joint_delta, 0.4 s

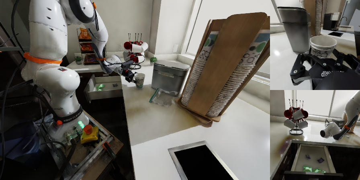R joints 19 23 -7 -127 -72 95 -29, 486 -156 75, -3 -98 -19, -100 3 0, 89. Camera -71 -508 412, 68 49 -55, 59 -81 1

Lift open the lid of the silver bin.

R499494501497502500498500
